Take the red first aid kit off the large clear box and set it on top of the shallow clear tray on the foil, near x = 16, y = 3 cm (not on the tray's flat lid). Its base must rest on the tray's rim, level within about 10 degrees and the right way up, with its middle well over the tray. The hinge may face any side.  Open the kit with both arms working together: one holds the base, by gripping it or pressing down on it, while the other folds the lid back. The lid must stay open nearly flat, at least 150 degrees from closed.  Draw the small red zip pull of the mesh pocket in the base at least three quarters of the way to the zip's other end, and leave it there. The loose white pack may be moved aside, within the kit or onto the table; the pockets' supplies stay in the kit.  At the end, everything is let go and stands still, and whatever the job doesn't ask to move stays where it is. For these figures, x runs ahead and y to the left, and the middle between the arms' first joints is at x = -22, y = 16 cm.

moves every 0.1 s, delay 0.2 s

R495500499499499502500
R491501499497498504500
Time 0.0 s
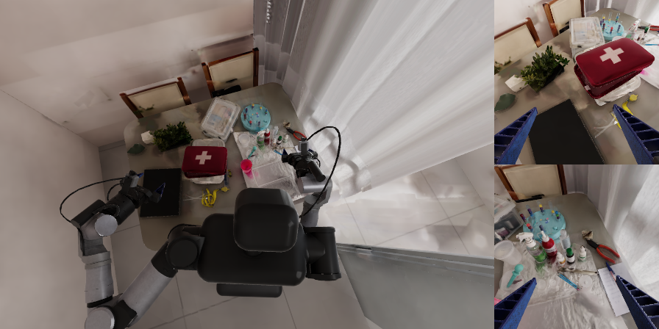C572 R559755356490557582599503510104e564751250 L399727313533558575591503458103e396686199

R481501498495496508500e519496511
R472501497492493512500e524494514
R462503496489490515500
R456502496488490519500
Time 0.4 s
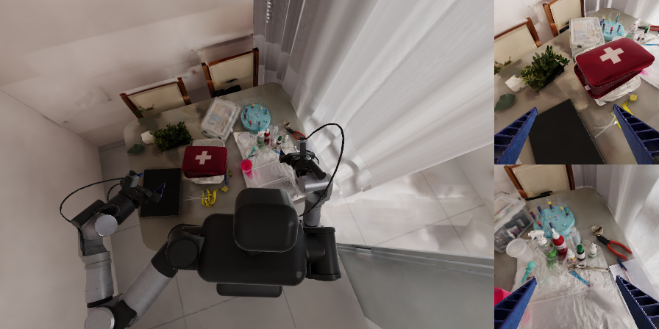C572 R550756354477561576597516516104e567750254 L399727313533558575591503458103e396686199

R453502495487489520500e509492522
R453502495486489520500e513491520
R454504495486489520495
R451504494486488521495
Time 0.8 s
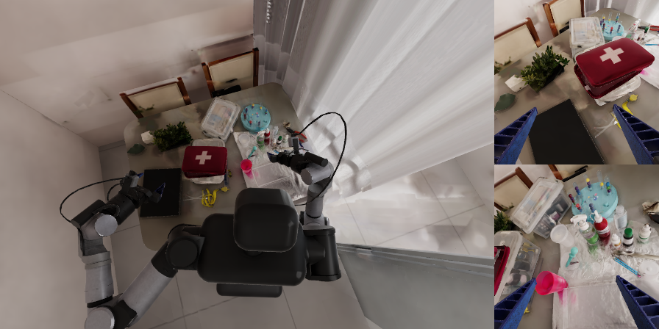C572 R531757351448564557585547525104e570748263 L399727313533558575591503458103e396686199

R452503495486489521500e499493517
R452502495486489520500e502492517
R453506494486488519500
R451506495486488520500
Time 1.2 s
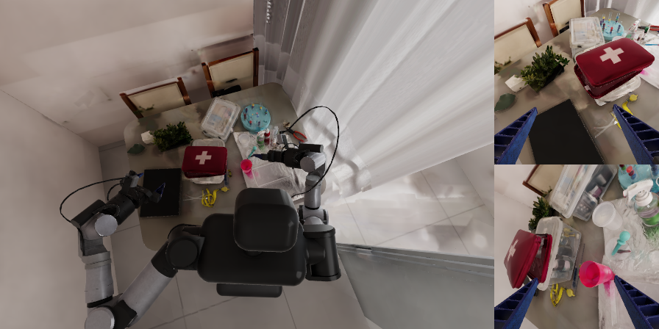C572 R510758348422554533562575524099e567745271 L399727313533558575591503458103e396686199

R452508496485489521500
R453510497485489521500e490486526
R461510498487490517500e495483527
R469513498489492512500
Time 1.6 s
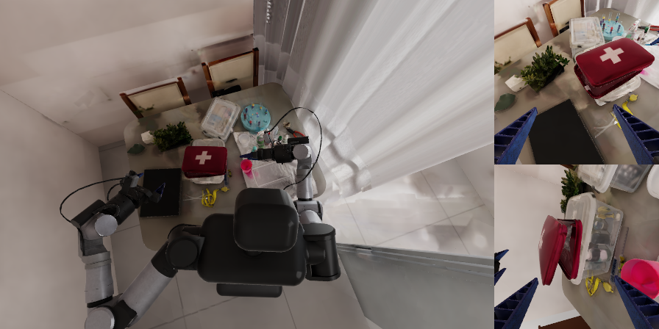C572 R492759345407534511536592517099e562742278 L399727313533558575591503458103e396686199

R478508499492495509500
R486505499495497506500
R495501501498499503500
R498500500e504496504
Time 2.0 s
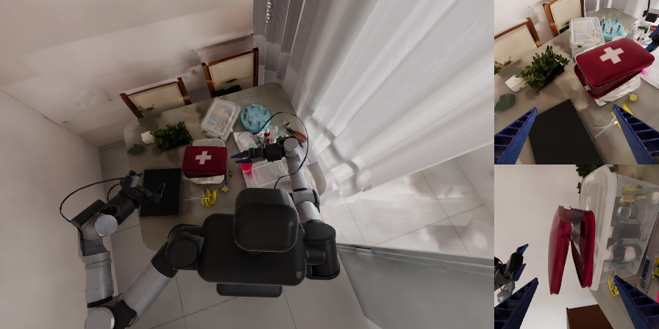C572 R480763344402519498519598507099e558736287 L399727313533558575591503458103e396686199

Re505498502
R500503499
hold
hold
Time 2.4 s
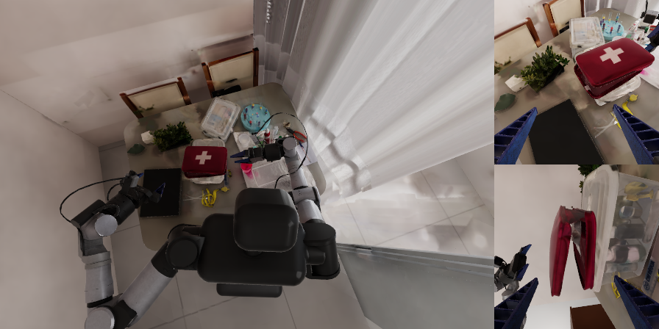C572 R480763344401517497517598506099e558734289 L399727313533558575591503458103e396686199

hold
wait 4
R496499500
R493499501499500500500
R484498500
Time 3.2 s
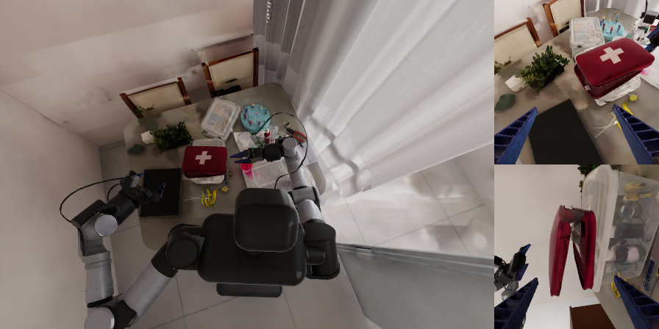C572 R479763344401517497517598506099e558734289 L399727313533558575591503458103e396686199

R479498500
R478499499e496497504
R480499500e498496505
R483503498
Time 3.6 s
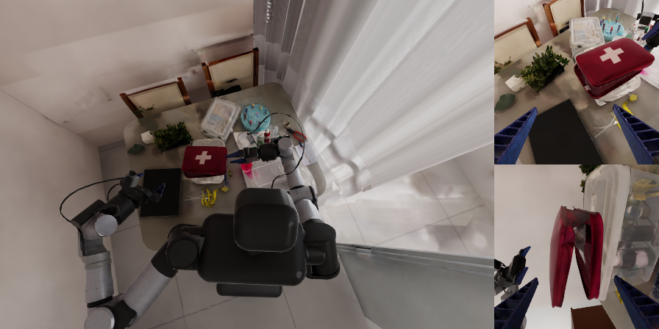C572 R472761345401516497515599505099e555734290 L399727313533558575591503458103e396686199

R483499498
R486498499
R489498500
R495501500499500500479e503495505
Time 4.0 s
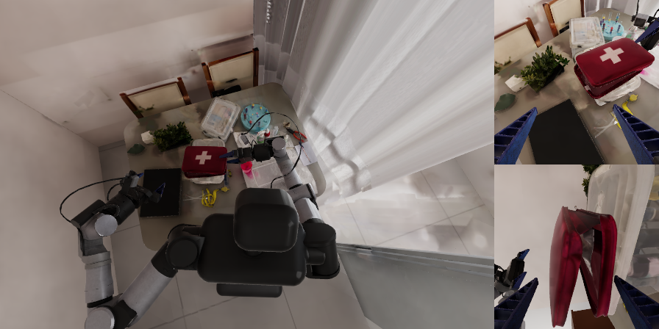C572 R465762344401517497517598506099e554733291 L399727313533558575591503458103e396686199

R500504500499500501479e505494506
R503507499500499501467
R502505499499499502477
R501502500499500502460
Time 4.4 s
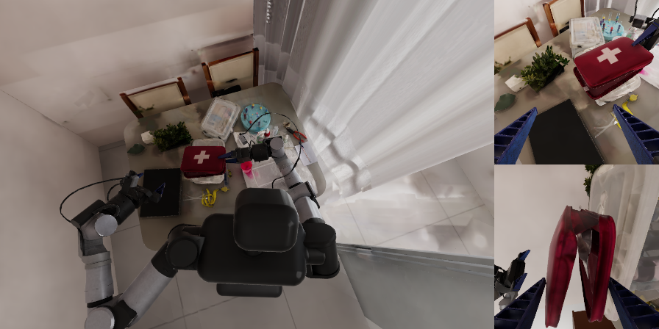C572 R465763344401515497515599505069e554732292 L399727313533558575591503458103e396686199

R500499501500501501460
R500498501500500501460
R500498500500500501460
R499498500500500500460
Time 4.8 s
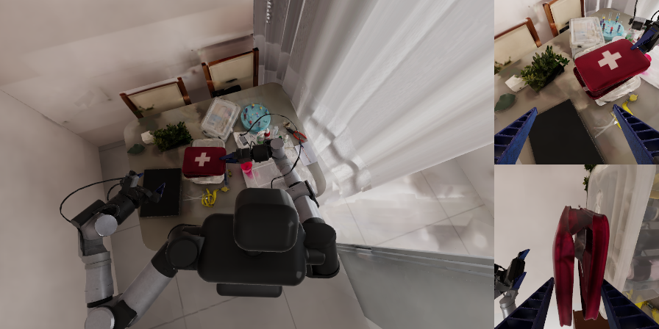C572 R465764344401514496514599505058e553731293 L399727313533558575591503458103e396686199

R500493500499500501490
R502490501
R504482500498500504490
R506475500497500505490
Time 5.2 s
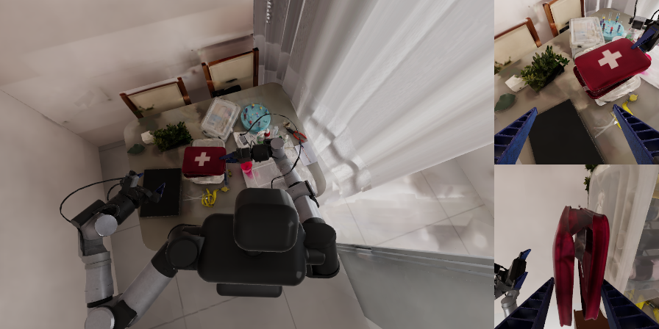C572 R465762344401514496514599504058e554731293 L399727313533558575591503458103e396686199

R505479500498500504490e514500500
R504485500e513498501
R501497498
R499497499
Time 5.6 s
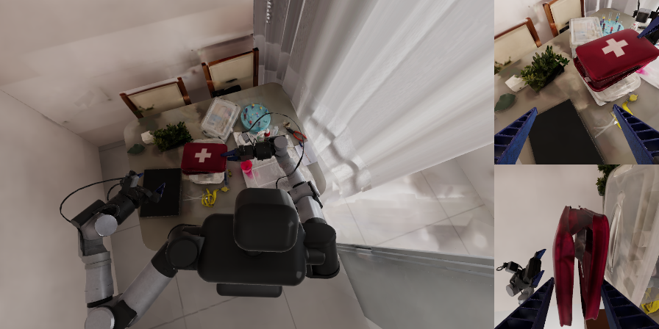C572 R468754344400509496509600501058e557731292 L399727313533558575591503458103e396686199

hold
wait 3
R503500498499502501490
R507500497500503501490
R517502492500507500490
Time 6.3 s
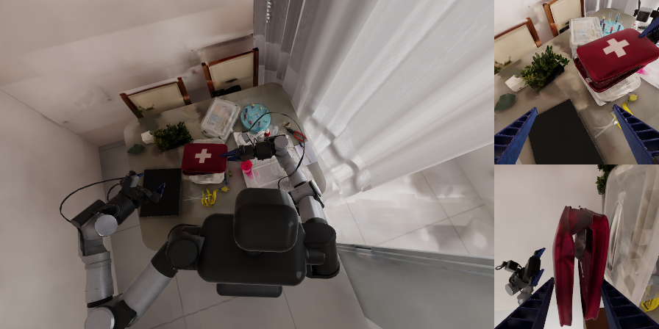C572 R468753344400508497508600500058e561733290 L399727313533558575591503458103e396686199

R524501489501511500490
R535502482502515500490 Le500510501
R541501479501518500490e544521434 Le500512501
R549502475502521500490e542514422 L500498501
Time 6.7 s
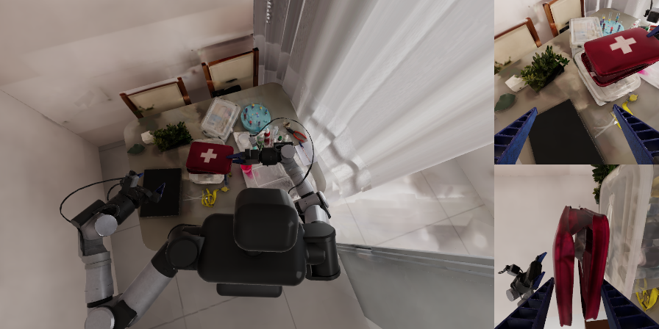C572 R477754340401508513508600499058e572740274 L399727313533558574591503458103e396687199

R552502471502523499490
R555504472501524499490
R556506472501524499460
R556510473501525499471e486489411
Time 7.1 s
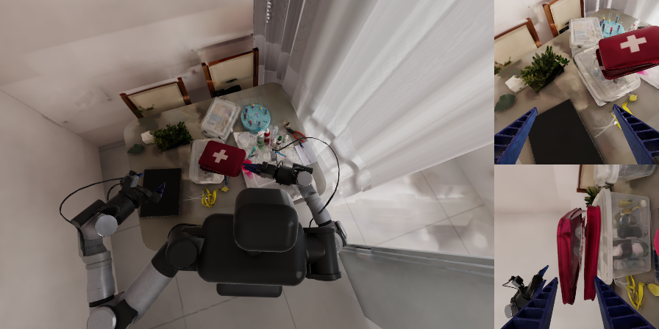C572 R496755333409508541508600499038e585745246 L399727313533558575591503458103e396689199

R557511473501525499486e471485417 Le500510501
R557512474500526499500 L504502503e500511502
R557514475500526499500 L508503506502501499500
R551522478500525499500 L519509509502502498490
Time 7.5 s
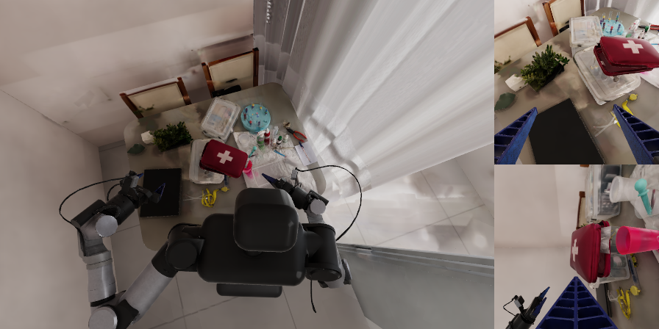C572 R520758323429507570508600499000e580740213 L399727313532558575591503458103e396691199

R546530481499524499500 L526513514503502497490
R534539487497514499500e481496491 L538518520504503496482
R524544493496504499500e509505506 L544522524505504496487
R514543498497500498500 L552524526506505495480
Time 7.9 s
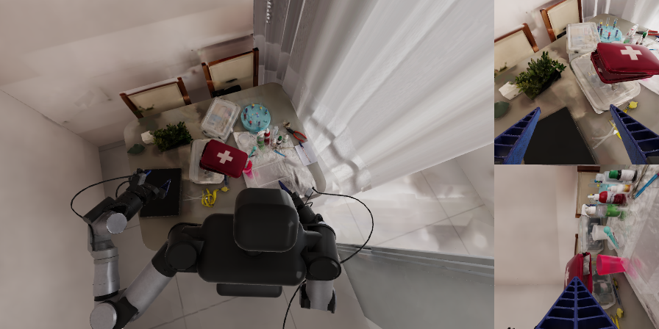C572 R541768315458507590508600496000e563734196 L408732320535553577590503457088e394695202

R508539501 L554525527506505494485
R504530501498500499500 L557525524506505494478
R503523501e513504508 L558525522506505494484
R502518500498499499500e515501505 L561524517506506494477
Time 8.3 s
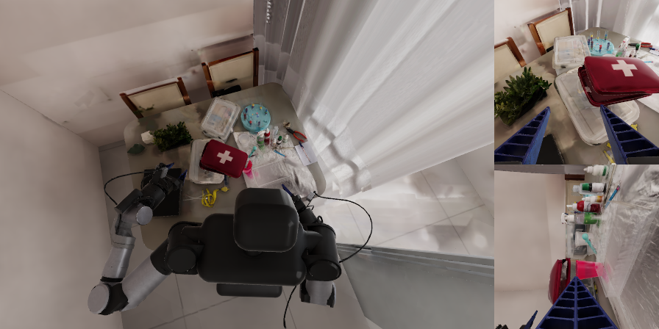C572 R545783315458510590510599493000e565737200 L428742332542543580588502453061e390702211

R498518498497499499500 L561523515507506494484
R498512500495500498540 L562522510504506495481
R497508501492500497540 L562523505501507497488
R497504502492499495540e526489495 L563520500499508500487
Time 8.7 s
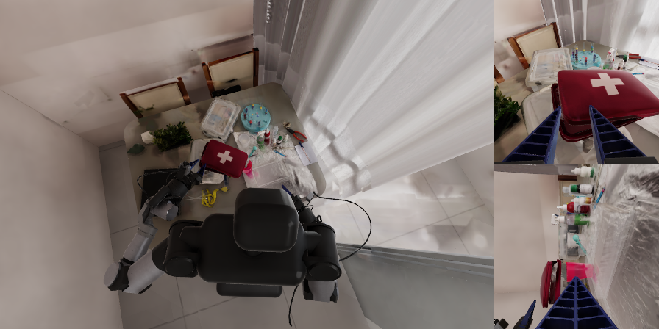C572 R546789316459514590511599489010e569738202 L452752339551533580584501446033e393720221

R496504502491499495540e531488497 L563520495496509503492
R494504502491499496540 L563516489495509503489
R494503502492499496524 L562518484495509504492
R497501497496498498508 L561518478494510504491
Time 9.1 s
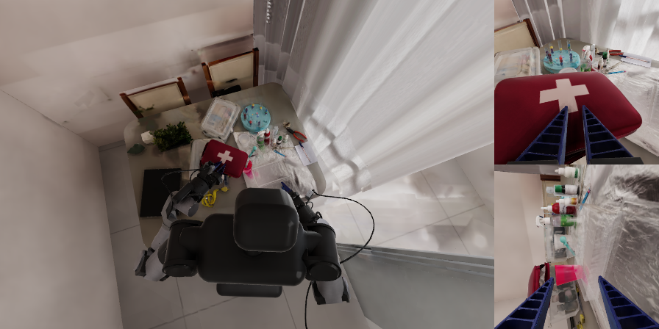C572 R545790317460529587517596476075e578734201 L476760338558537572578502437018e408738228

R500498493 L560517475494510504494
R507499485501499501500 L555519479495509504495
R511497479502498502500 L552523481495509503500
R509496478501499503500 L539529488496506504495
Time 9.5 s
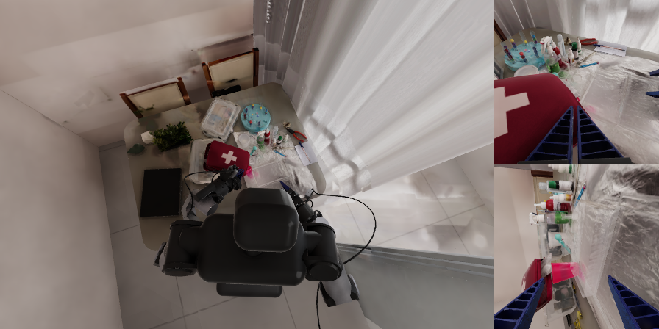C572 R545790316459531586518595474083e582731201 L498768331564546562570501428006e420747232

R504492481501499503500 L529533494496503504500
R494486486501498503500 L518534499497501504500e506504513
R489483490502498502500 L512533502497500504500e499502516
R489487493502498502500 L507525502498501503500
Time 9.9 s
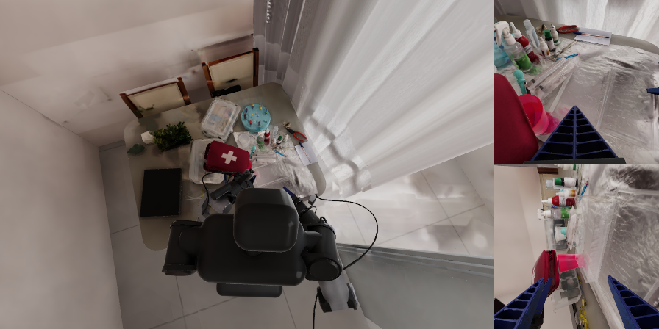C572 R546785308455526585513596477083e579728195 L513781327565553555565499424000e430751236

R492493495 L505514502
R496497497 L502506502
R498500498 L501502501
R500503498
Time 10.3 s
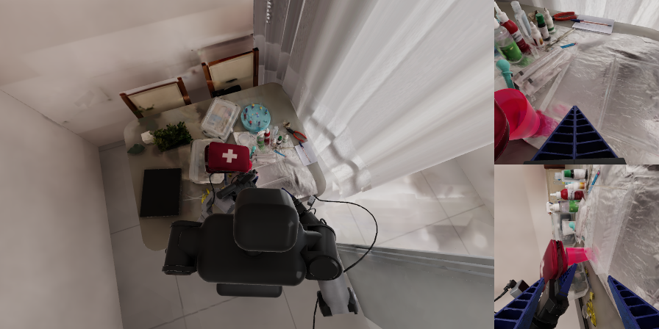C572 R543780306453523585511597480083e578726193 L514789328564555553565499424000e430751240

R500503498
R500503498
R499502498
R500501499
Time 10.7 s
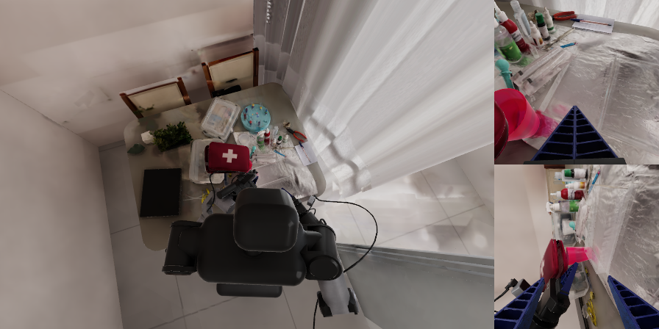C572 R543781306453524585512597479083e578726193 L515789328564555553564500423000e430751240

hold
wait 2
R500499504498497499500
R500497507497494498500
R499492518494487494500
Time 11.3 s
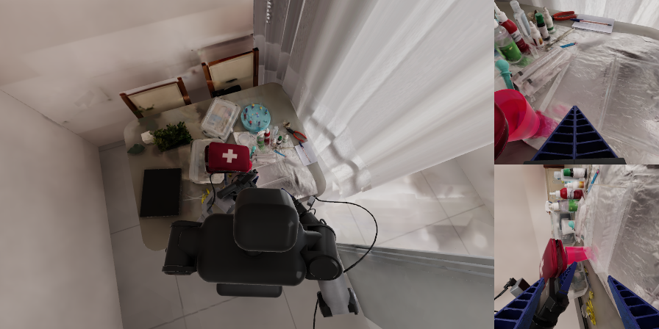C572 R543782306452526584513597477083e584725196 L515789328564555553564500423000e430751240

R498491524491482492500
R496486533490476489500
R494490535487473488500
R490496530488483488500
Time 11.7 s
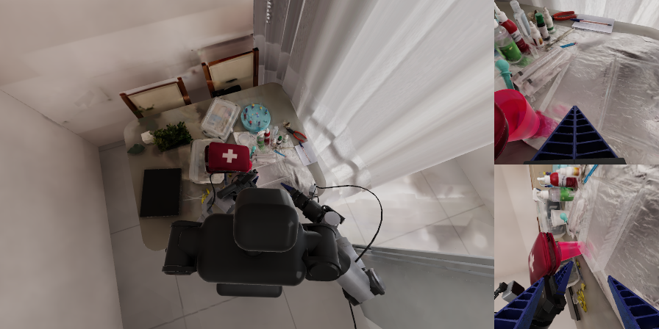C572 R543779314437543565529590468083e606716216 L515789328564555553564500423000e430751240

R494500521491497489500
R497496511495501493500e510472534
R493494508494499494500e502491522
R493497512492501492500
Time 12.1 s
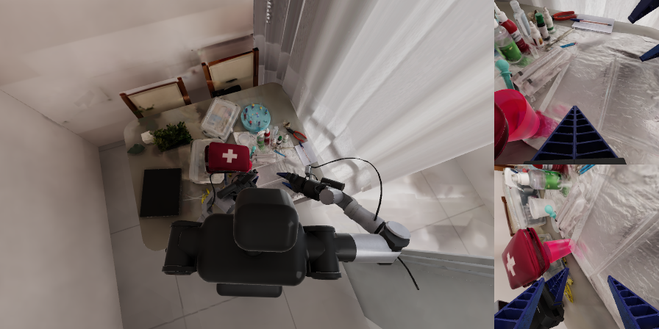C572 R541778324438560550546580461083e622702246 L515789328564555553564500423000e430751240

R498496517496503492500
R493500523491504488500
R491500519490503489500
R486495531490503486500
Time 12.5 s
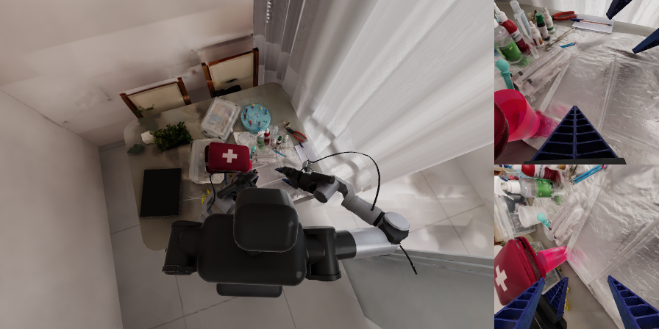C572 R540780329451576542555565448083e619703258 L515789328564555553564500423000e430751240

R486505532483513486500
R478502536483520491500
R480507531483524494500
R479508530484527495500
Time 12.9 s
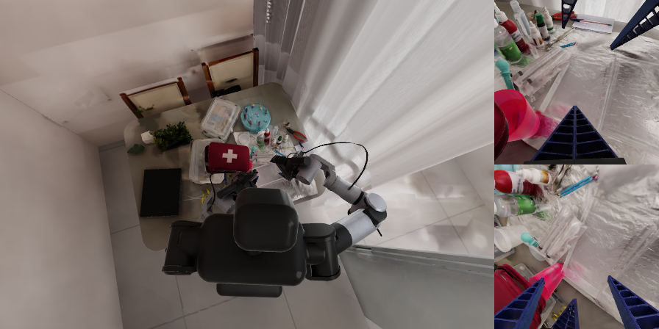C572 R534781341472591531553542426083e606712278 L515789328564555553564500423000e430751240

R479510527484527495492e443511542
R479510526484527495492e438505538
R484512521485524497494
R489515516487520497500
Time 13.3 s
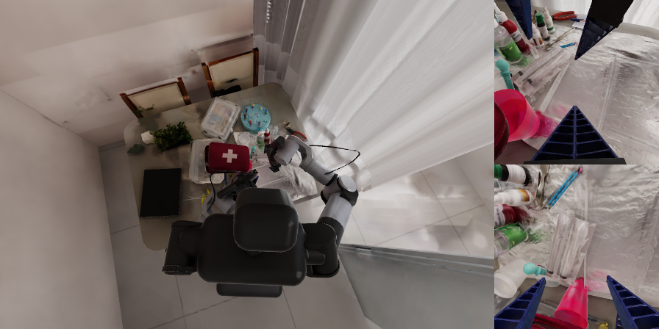C572 R525786351489598515520517404076e584716295 L515789328564555553564500423000e430751240

R495515508490514498500
R497512503493508500500
R500506501497504500500
hold
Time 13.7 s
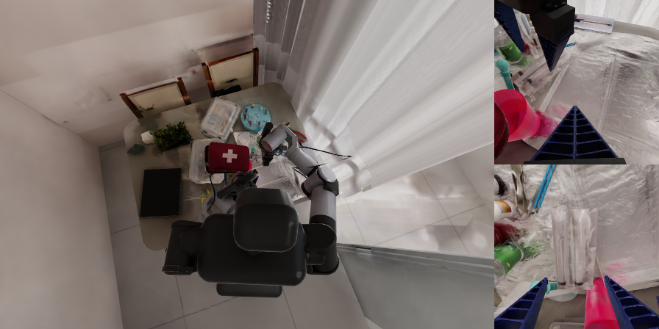C572 R522791355495600502500502400074e569716302 L515789328564555553564500423000e430751240

R498499501
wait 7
R500504501
R500509501
R501514501500500500495
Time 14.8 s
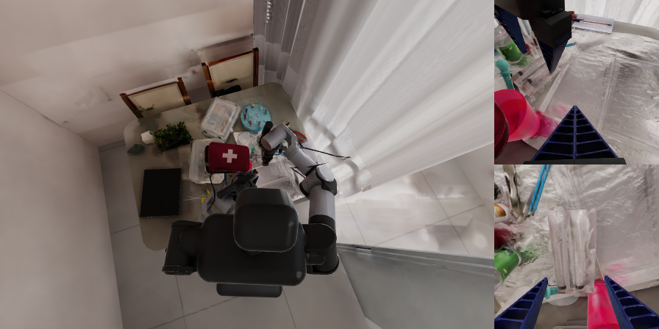C572 R521792356494600502499502400074e567716302 L515789328564555553564500423000e430751240

R501517500499500500495
R501514499
R501510499
R502506499500500499479
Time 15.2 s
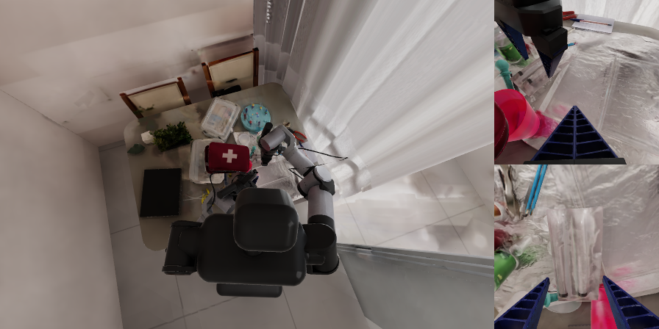C572 R521797356494600502499502400070e566717302 L515789328564555553564500423000e430751240

R502504498500500499479
R501502498499500500489
R501501499
R502501499
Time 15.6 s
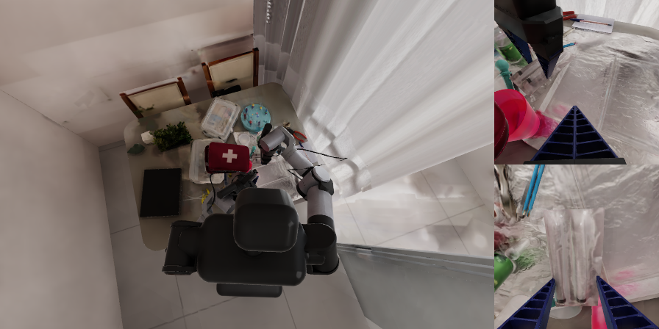C572 R521798356494600502499502400053e565717302 L515789328564555553564500423000e430751240

R501501499
R501501499500500500506
R501501499
R502498499
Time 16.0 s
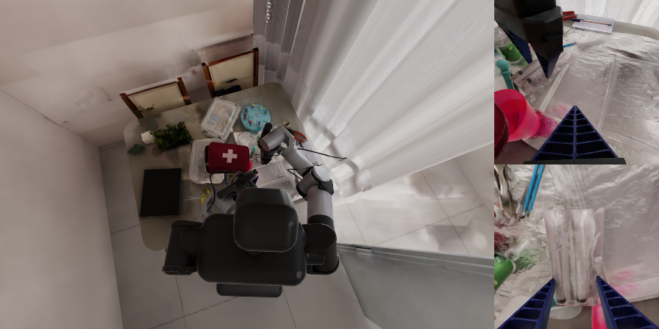C572 R521798356494600502499502400053e565717302 L515789328564555553564500423000e430751240

R502494499
R502486500
R501480501
R501483502
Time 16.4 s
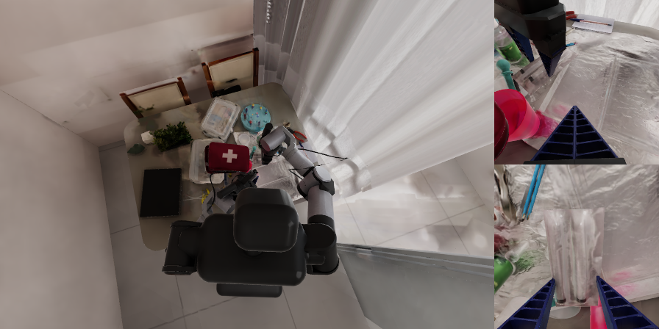C572 R522796355494600501499501400053e566717302 L515789328564555553564500423000e430751240

R500488502
R499493501
R499496502
R499497501
